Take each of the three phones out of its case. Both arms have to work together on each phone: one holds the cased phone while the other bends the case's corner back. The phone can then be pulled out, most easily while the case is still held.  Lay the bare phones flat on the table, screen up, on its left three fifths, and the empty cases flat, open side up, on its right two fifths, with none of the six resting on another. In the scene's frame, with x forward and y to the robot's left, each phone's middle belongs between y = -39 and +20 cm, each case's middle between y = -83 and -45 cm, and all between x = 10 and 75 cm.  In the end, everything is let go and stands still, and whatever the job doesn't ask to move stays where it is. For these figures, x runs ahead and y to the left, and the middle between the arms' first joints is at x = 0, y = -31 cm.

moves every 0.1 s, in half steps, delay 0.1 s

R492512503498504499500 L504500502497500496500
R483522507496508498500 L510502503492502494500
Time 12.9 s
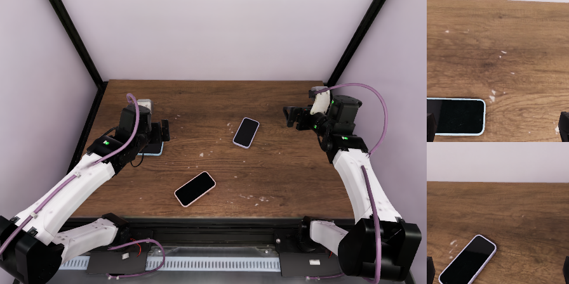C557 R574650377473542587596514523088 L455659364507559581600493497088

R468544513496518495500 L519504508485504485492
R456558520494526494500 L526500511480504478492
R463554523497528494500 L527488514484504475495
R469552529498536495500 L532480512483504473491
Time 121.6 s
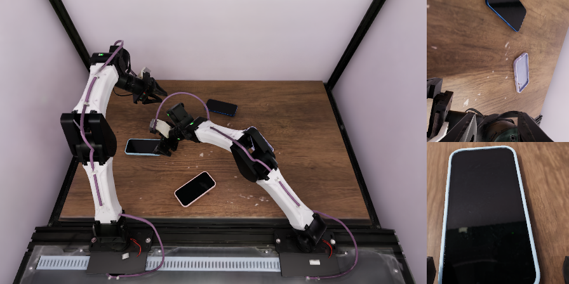C557 R446705377424565507511502599087 L459662398571569518566427520029

R468448492511490513500 L498502504
R466446491511490513500
R465446493511490513500
R470450493511492513500
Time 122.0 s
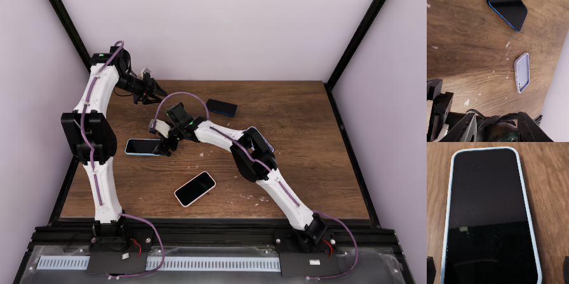C557 R445703376423564507509501600087 L459663398571569517566427520029

R478466495508494511500 L499494502
R491484500503498506500 L499494502
R496486507 L499494502
R500488509 L499496502
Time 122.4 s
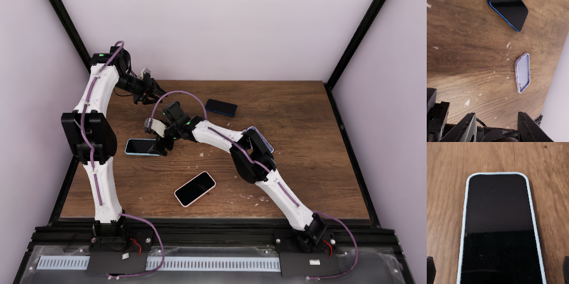C557 R442700375421561505506499600087 L459663398570569517566428520029

R501490507
R503492508
R503494506
R504496505
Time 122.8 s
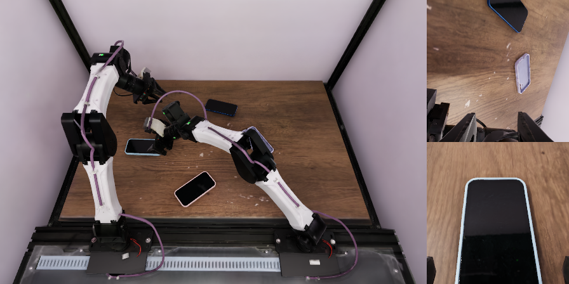C557 R442699375420560506506498600087 L459663399570569518566428520029

R504498502
R504498500
hold
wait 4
R500494500
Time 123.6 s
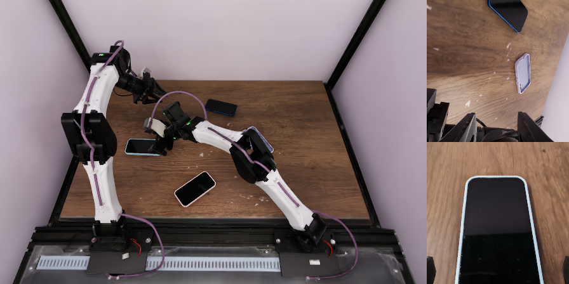C557 R442700375420560506506498600087 L459663399570569518566428520029

R499490502
R499490502
R499492502
R499496502
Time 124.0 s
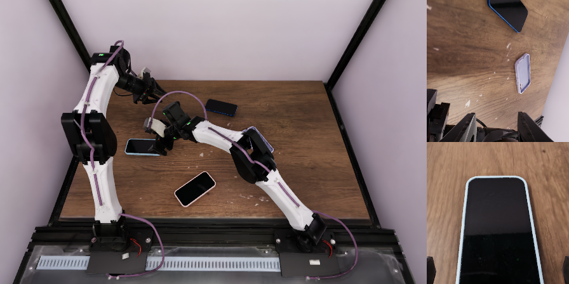C557 R442699375420560506506498600087 L459663399570569518566428520029

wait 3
R488508501500498500500
R477518501500496500500
R471528503
R475550505
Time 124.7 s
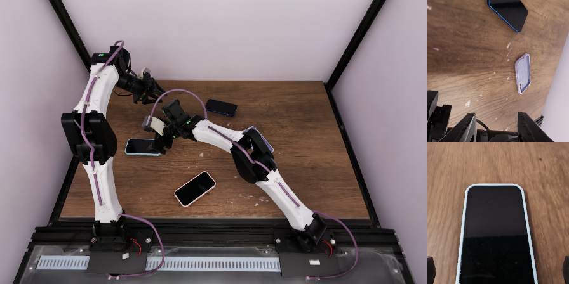C557 R440694377418556508506495600087 L459663399570569518566428520029

R485584494493494492500
R490592488492494489500
R494582486492494489500
R495568484495496493500
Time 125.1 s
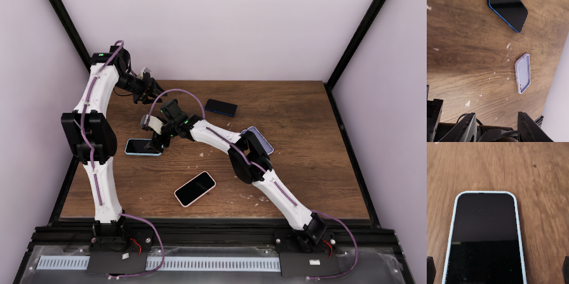C557 R438699378418557507506496600087 L459663399570569518566428520029

R494558486497496494500
R493560487496496495500
R493562487496496495500
R493562487497496496500
R494562486498494495500
